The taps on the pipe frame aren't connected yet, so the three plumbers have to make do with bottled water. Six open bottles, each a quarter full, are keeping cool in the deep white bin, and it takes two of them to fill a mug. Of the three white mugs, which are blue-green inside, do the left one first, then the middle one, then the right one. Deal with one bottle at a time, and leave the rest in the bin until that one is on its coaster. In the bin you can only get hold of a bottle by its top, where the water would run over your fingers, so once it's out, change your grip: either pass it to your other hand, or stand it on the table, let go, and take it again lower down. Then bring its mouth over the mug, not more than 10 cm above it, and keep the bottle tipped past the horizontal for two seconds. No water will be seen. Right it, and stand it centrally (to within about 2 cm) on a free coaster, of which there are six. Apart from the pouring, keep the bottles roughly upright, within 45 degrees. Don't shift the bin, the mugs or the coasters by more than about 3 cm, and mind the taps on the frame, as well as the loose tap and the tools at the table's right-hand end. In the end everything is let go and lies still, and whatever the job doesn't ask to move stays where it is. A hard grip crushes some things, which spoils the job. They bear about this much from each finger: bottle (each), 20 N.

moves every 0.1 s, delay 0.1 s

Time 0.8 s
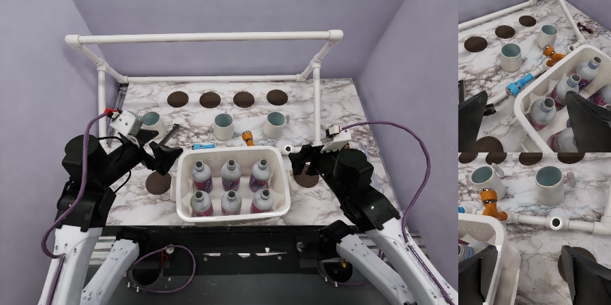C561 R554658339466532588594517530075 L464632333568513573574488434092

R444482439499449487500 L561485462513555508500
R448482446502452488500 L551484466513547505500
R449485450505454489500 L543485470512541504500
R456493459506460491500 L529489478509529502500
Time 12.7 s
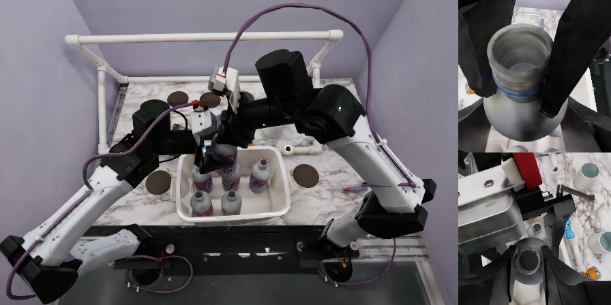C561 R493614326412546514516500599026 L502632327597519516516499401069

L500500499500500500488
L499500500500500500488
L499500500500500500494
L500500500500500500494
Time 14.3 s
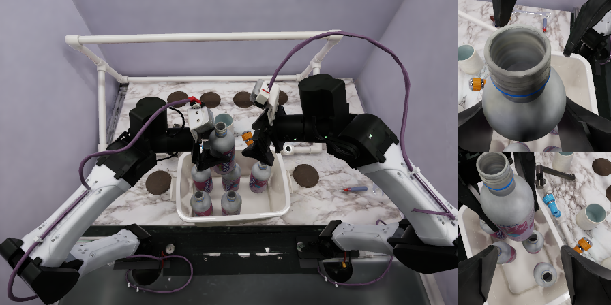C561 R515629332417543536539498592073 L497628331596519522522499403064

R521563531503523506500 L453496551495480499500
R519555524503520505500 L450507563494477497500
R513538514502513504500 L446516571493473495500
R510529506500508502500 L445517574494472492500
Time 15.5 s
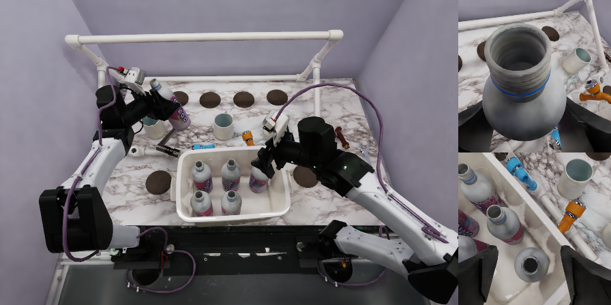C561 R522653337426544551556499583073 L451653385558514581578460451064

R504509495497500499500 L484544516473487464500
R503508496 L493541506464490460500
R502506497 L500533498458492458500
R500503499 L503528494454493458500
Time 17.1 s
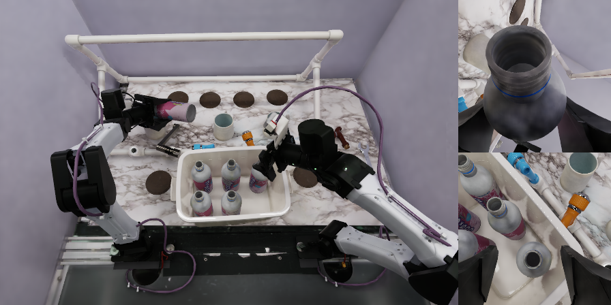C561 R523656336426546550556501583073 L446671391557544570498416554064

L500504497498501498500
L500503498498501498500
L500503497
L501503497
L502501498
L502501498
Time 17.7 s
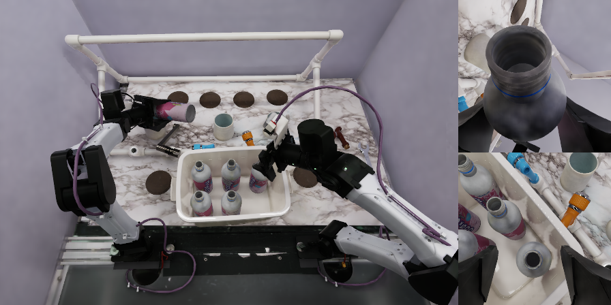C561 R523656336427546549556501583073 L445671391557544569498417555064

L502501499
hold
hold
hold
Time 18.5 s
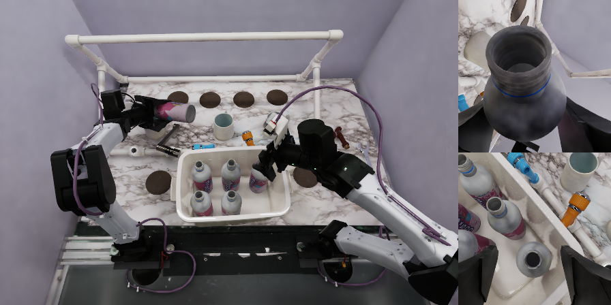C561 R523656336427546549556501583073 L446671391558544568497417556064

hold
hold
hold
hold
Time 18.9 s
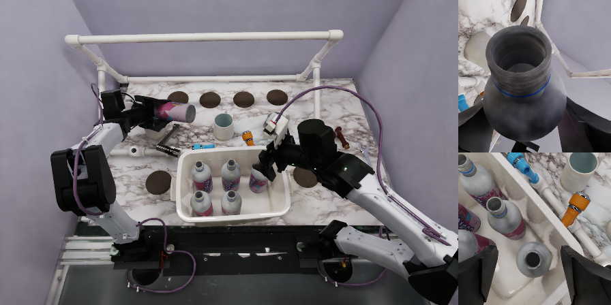C561 R523656336427546549556501583073 L446671391558544568497417556064

hold
hold
hold
hold
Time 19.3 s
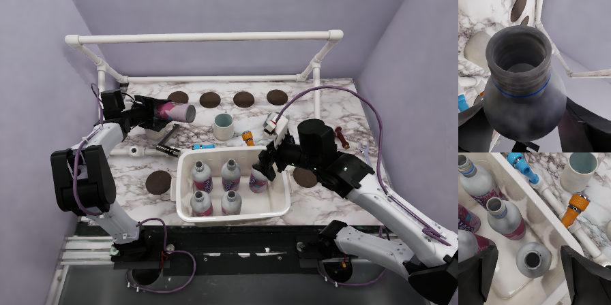C561 R523656336426546550556501583073 L446671391558544568497417556064

hold
hold
hold
hold
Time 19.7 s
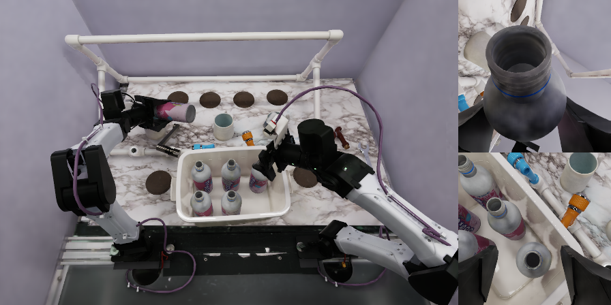C561 R523656336426546550556501583073 L446671391558544568497417556064

L498502505509499509500
L496504510518499519500
L495505513527499529500
L495504515533500537500
L496498516536500541500
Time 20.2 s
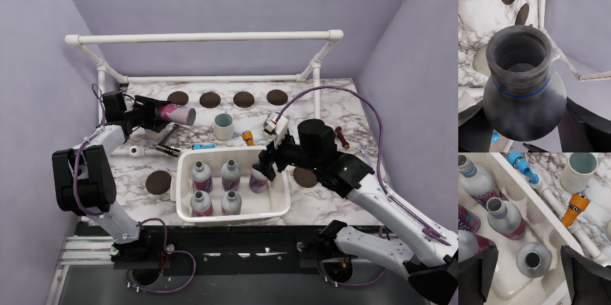C561 R523656336426546550556501583073 L445675392552544573508412548064

L494491516538500544500
L492482514539499545500
L490473513540498545500
L487464513541497545500
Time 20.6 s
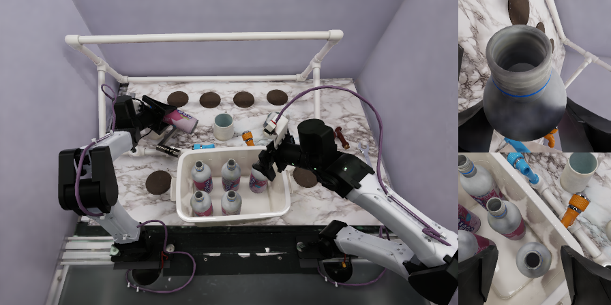C561 R523656336426546550556501583073 L446680394541542581540412525064

L485458514542496545500
L486450522540496545500
L489443528539496546500
L501450537532498544500
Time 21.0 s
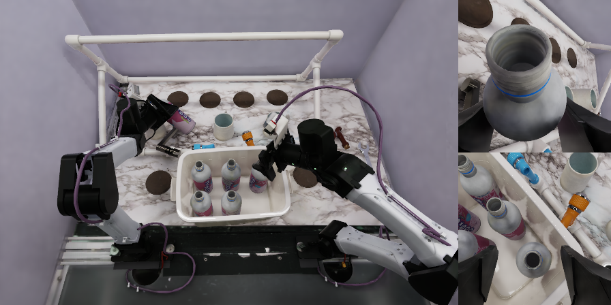C561 R523656336426546550556501583073 L445677396530530591571429500064

L511457544526500542500
L525468556521502538500
L534486562516503536500
L538503566511502532500
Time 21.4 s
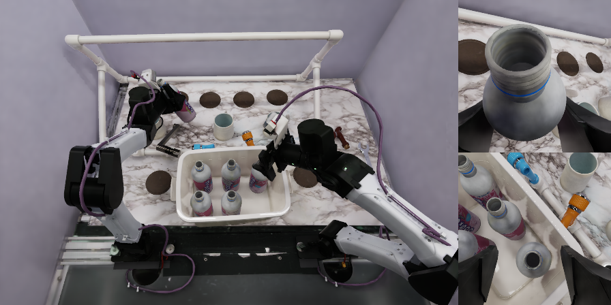C561 R523656336426546550556501583073 L452670408527520594590460483064

L539512566508501529500
L537510566507500526500
L535505565507499523500
L530496558508498519500
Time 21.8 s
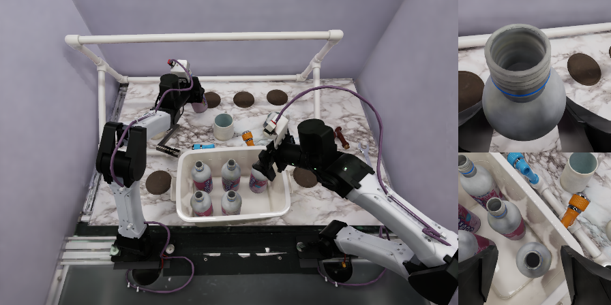C561 R523656336426546550556501583073 L470679430529524592595486473064

L526490551509497516500
L518494536507497510500
L512500526506498506500
L504499515505498503500
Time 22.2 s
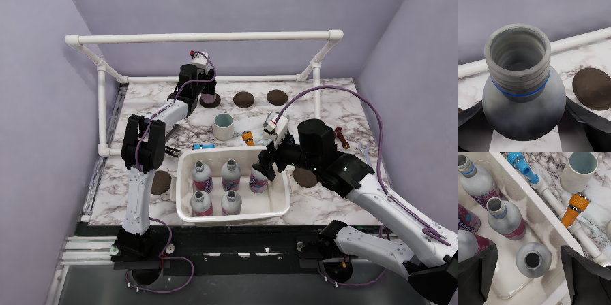C561 R523656336426546550556501583073 L479682441529524593596496471064

L499493510505497502500
L497484508506497502500
L497475508508497501500
L498475508508497501500
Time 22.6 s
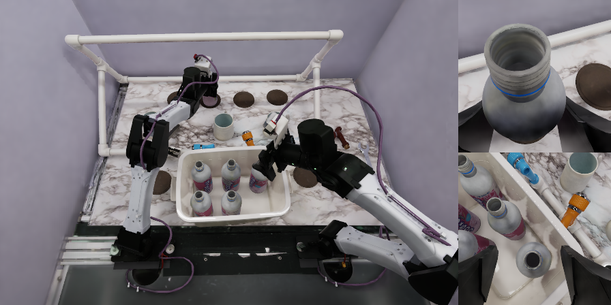C561 R523656336426546550556501583073 L480687443529526592596496471064

L498475508508497501500
L498476507507497501500
L499481505506498501500
L500487502504499500500
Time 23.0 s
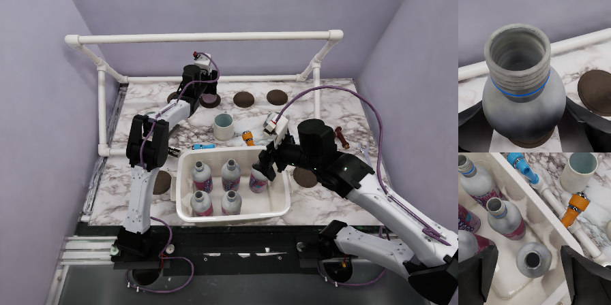C561 R523656336426546550556501583073 L479684444527523593596498473064

L501492501
L502493500
L502495499
L501496499
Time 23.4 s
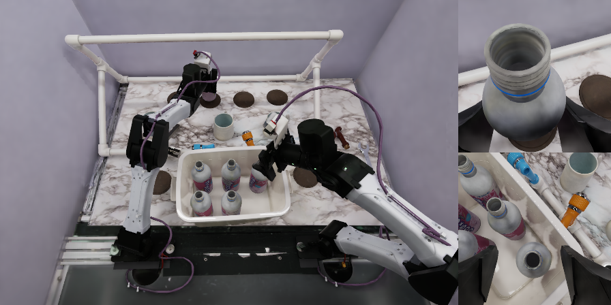C561 R523656336426546550556501583073 L479682445526521594596500473064

L501497499
L500497499
L500497499
L500497499
L500497499
L500498499
L500498499
L500498499
L500498499
L500498499
L500498499
R499508502502500501494 L500503500501500500500
R498517504503500502494 L500508500503500499500
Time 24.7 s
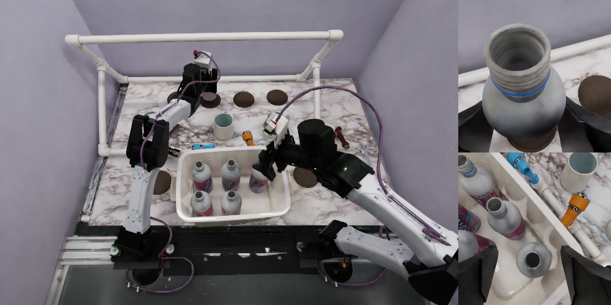C561 R523656336426546550556501583073 L479682445526521594596500473064

R498529505503500502488 L500513500
R500535503502500502488 L499519499501500500500
R502527501502500501488 L499523499498500501500
R503520498501500500488 L499525498497500501500
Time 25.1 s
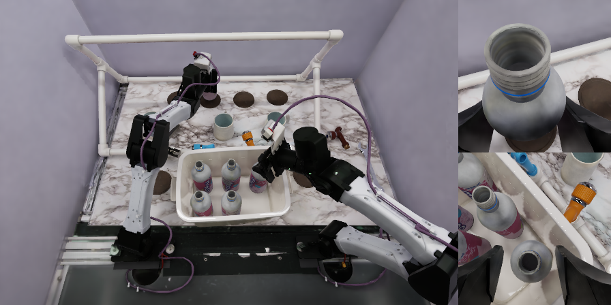C561 R524668337428548550557501582056 L479682445527517595596499473064

R501507498501499501488 L499525498496500501500
R500501498502499501491 L499526498496500501500
L499525498496500501500
R500501498 L499525498496500501500
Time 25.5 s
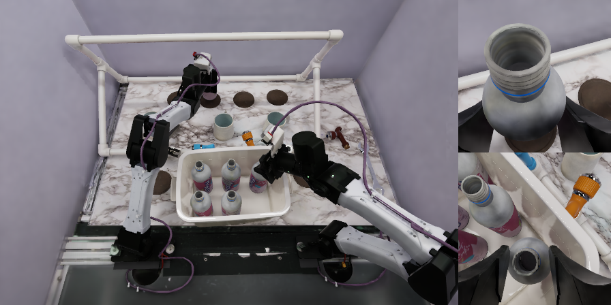C561 R524669337428547550558501582045 L479682445527517595596499473064

R501501497 L499525498496500501500
R501502497 L499525498496500501500
R501502497 L499524499496500501500
R500501498 L500520500496500501500
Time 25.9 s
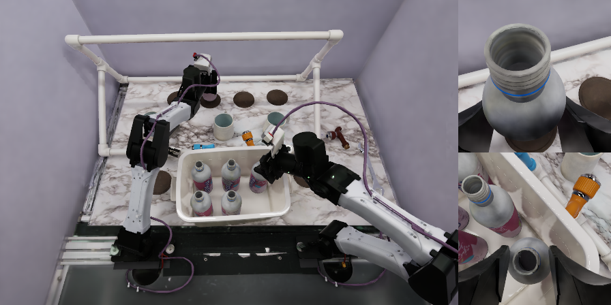C561 R524669337427546551558501582045 L479683444527518595596499473064

L500517501497500501500
L500515501
L500511500
L500503500
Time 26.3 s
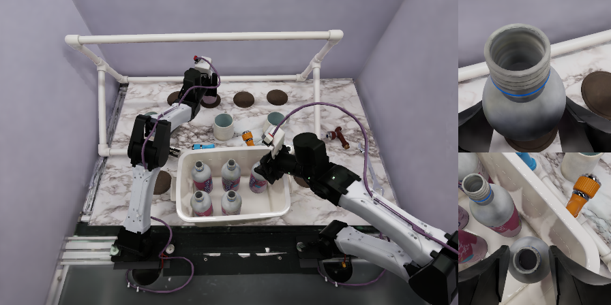C561 R524669337427546551557501582045 L479687444526520594596499473064

hold
hold
R500500500499500500494 L499500500499500500529
R500500500500500500494 L499500500499500500529
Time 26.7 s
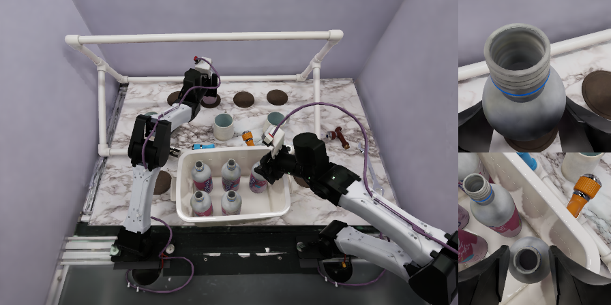C561 R524669337427546550557501582044 L479688444526520594596499473066

R500500500500500500488 L500500500500500500524
R500500500500500500488
R500500500500500500488
R500500500500500500488
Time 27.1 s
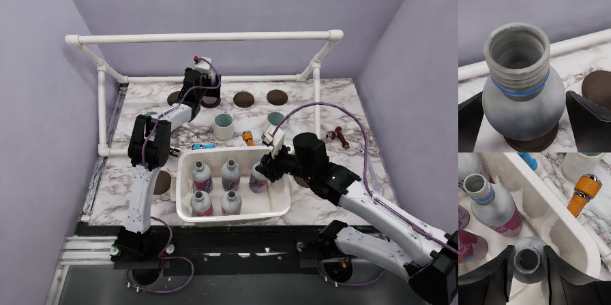C561 R524669337427546550557501582030 L479688444526520594596499473092

R500500500500500500488
R500500500500500500488
R500500500500500500494
R500500500500500500494
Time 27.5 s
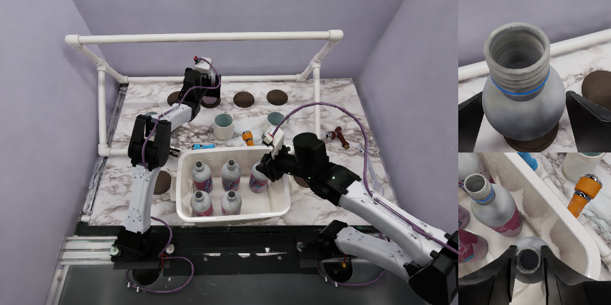C561 R524669336427546550557501582026 L479688444526520594596499473092

R502486500498503499494 L498483489502502500500
R504472499496506498504 L498465478505504499500
R506453497494507496500 L494458458504508499500
R506435496493508496500 L493440445506511498500
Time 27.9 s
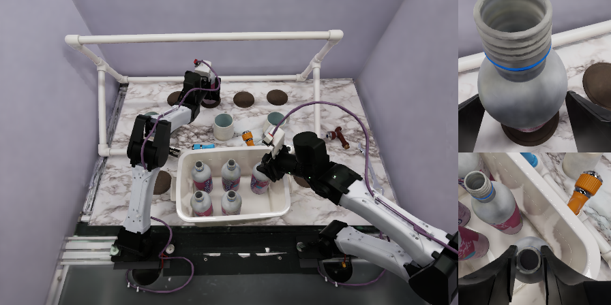C561 R525668336429550549558502582026 L478692441527524593596499472092

R502417495495505498500 L494428433507516498500
R502412492496502499500 L496429425507520499500
R498413487496498500500 L496439418504523499500
R494415484496494501500 L498452414501526500500
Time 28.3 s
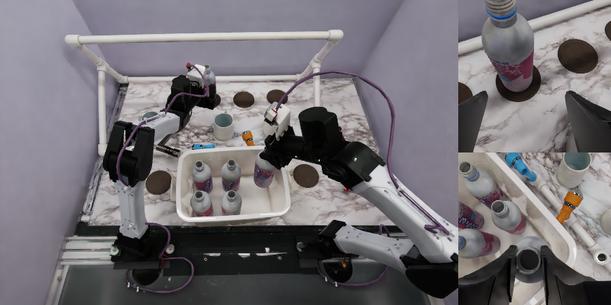C561 R525644335431552550559502580026 L476678420539525589592497460092

R481425482498487502500 L503459411499529500500
R470434481500481503500 L505464409497531501500
R455448476502473504500 L507466406495533501500
R445456472504468505500 L507468404494534501500
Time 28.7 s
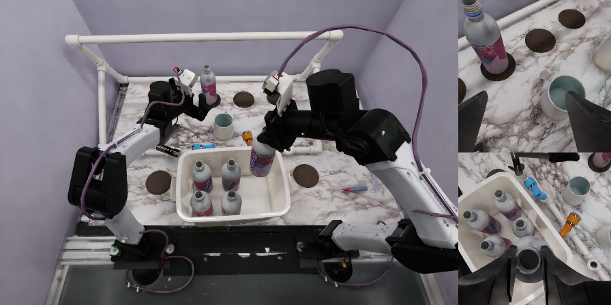C561 R518621333425551542550503586026 L475663396559523577580497440092

R443465473506468506500 L507469402494535501500
R446470475507470508500 L506471400494535501500
R460480483506479507500 L505474399494534501500
R470486490505486506500 L505476398494534501500
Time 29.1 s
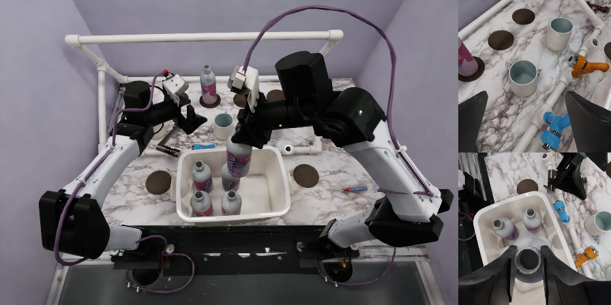C561 R501615327415549520524502597026 L476648371579522557559498419092

R483490497503494504500 L507478399494531501500
R489490501503498504500 L509478400495530501500
R493486502503499505500 L515482413495523500500
R495483501503499506500 L519487426494517500500
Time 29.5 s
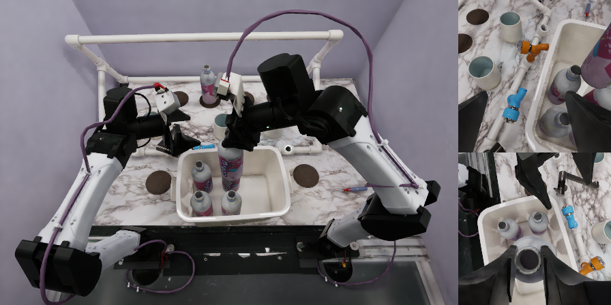C561 R497619326415551514518503598026 L477639343591524533535497406092

R495482500504499506500 L530484447499513497500
R495482500504499506500 L536478466504509494500
R495482500504499506500 L530485476503507495500
R495483500504499506500 L523493480501507497500
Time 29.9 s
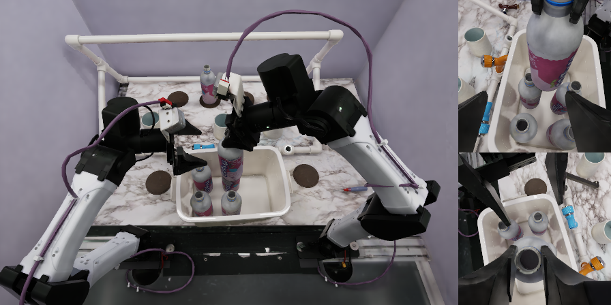C561 R497619326415551514518503598026 L488631328596519519519501402092

R495483500504499506500 L510502487498503499500
R495484500503499506500 L504506493497501501500
R496488500502500504500 L500507497497499501500
R498493500 L499507498497499501500
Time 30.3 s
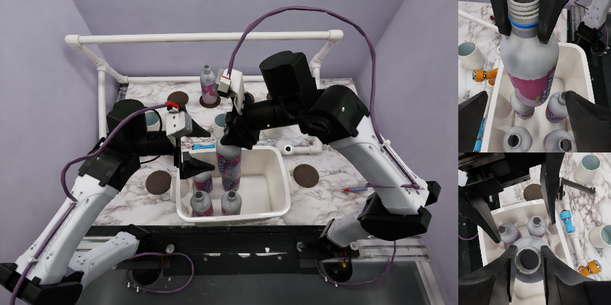C561 R496615327413548515517501598026 L490630325597518516516501401092

R499498499 L500507497
R499502500 L500507497
R500503500 L500506497
R500503500 L499504498
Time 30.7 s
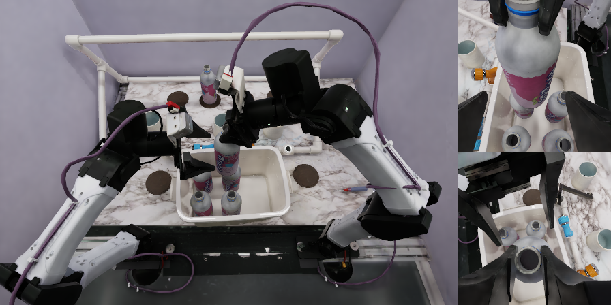C561 R496613327412546515517500599026 L490631325597518516517500401092

R500503500 L499503499
R500502500 L499502499
R501502499 L500502499
hold
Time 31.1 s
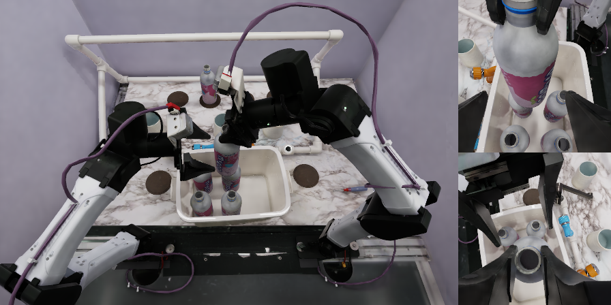C561 R495614327413546515517500599026 L490632325597519516517500401092

hold
hold
hold
hold
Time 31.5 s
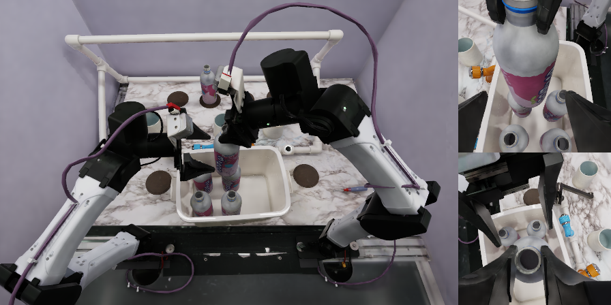C561 R495614327413546515517501598026 L490632324597519516517499401092

hold
L511496506502499499500
L521492512503497498500
L532490513504497497500
L537488516504496497500
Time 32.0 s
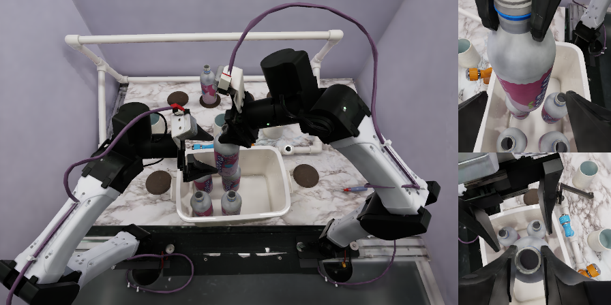C561 R495614327413546515517501598026 L495633324597520515516498401092

L531491512503497498494
L523493508502499499494
L512489508503498498493
L506485508504499497500
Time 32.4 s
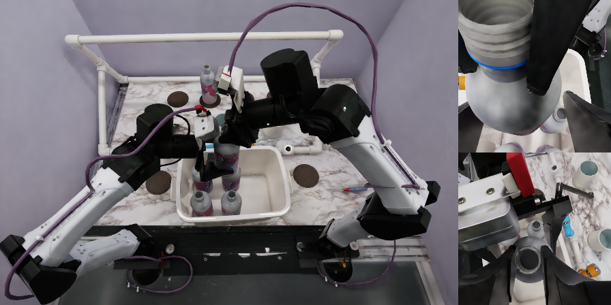C561 R495614327413546515517501598026 L502636324596523514515496401086

L504482507505499496500
L503481506506499496500
L503481506506499496500
L503481506506499496500
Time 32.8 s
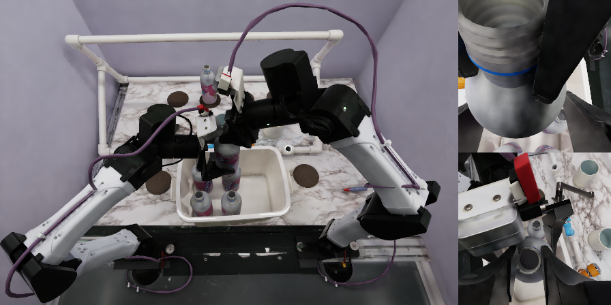C561 R495614327413547515517501598026 L503636325596523515516495401084

L503483505505500496500
L503489504503500497500
L501496502
hold
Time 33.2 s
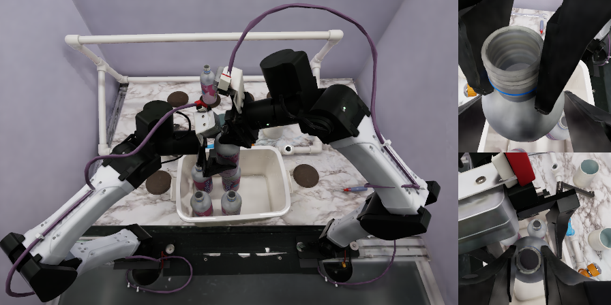C561 R495614327413547515517501598026 L504632326597519516517500401084

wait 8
L500501499
L500501499500501501494
L500501499500501501494
L500501499500501501488
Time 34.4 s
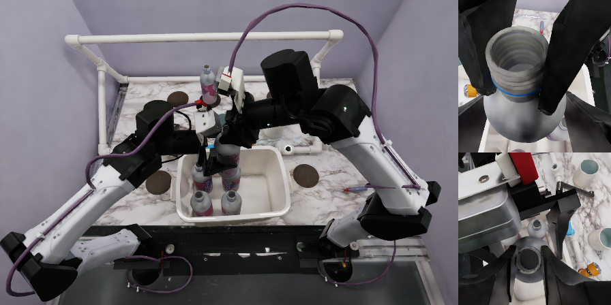C561 R496614327413547515517501598026 L504632326597519516517499401081

L500501499500500500488
L500501500500500500488
L500501500500500500488
L500501500500500500488
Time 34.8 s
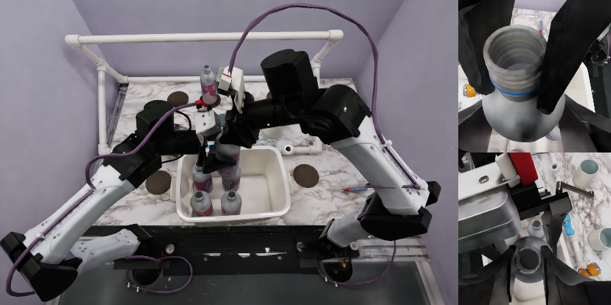C561 R496614327413547515517501598026 L504632326597519516516499401065

L500501500500500500488
L500501500500500500488
L500501500500500500494
L500501500500500500494
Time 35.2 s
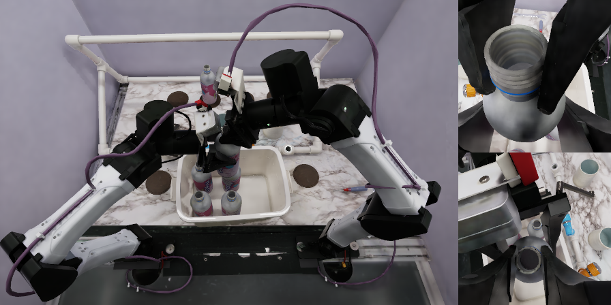C561 R496614327413547515517501598026 L504632326597519516516499401063

L500501500500500500494
R499500501 L500500500500500500504
R499500501500499500540
R499500501500500500540
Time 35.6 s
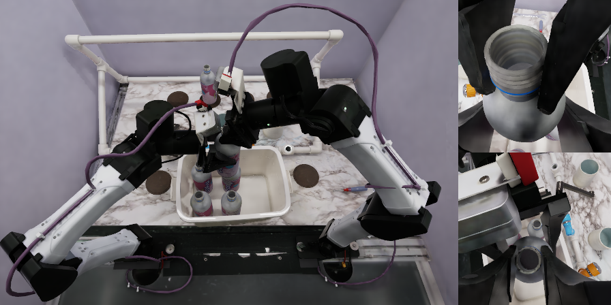C561 R495614327413547515517501598029 L504632326597519516516499401063

R515500494501499500540
R530502487501498499511 L501496501
R541508485503499499507 L501494501503500498500
R544514485505501500500 L501494501503500498500
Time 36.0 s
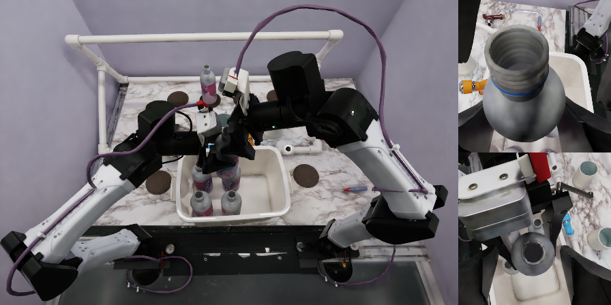C561 R499613324412545516517500599073 L504633326597521515516497401063

R535537487503504499500 L493485509501497498500
R522556489501505498500 L484475516500494498500
R504565493500506498500 L473469532499488497500
R490563498500507500500 L465464545500483496500
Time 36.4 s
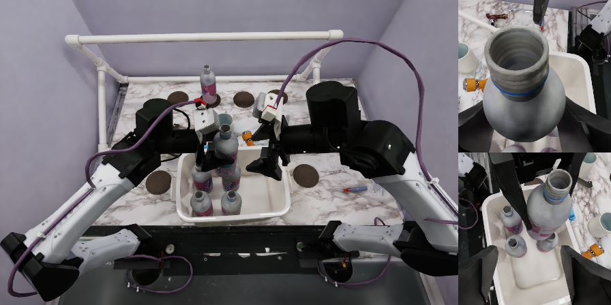C561 R513622317412543519519496598073 L501632329596521519520497402063

R469556498500505505500 L457479559500478495500
R456551500500505508500 L453496570499474494500
R453544499499504508500 L449509575498472492500
R455538498498503507500 L448514577499471491500
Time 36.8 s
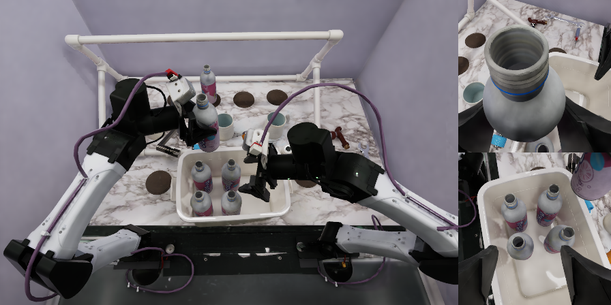C561 R507641312411542519519496598073 L487626348589517542543496410063

R467532498497502503500 L446523573498471489500
R477532497496500498500 L445526571498471487500
R491530497495500493500 L444532565497472485500
R500530496495499490500 L444535561496472483500
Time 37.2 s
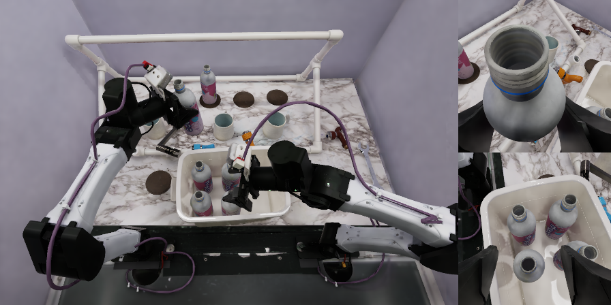C561 R498649309409538517517498599073 L470637370575514565566486426063

R503527498495500490500 L446538554493473479500
R503527498495500490500 L448539549491474476500
R503526499495500490500 L454538540485476470500
R502525499495500491500 L460537533480478465500
